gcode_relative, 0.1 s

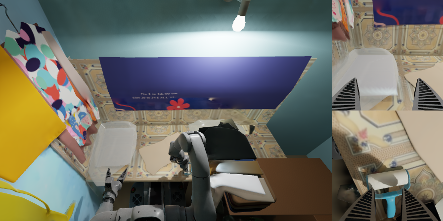R 419 -267 72, 11 -32 -94, 95 -26 20, 55. L 364 261 213, 94 0 -35, 0 -100 -1, 119. Camera -126 -68 1320, 69 -3 -72, -5 -100 0

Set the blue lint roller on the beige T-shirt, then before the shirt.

T1 G91 G1 X-2.0 Y-12.7 Z-1.3 A-4.6 B0.8 C0.2 S54.3
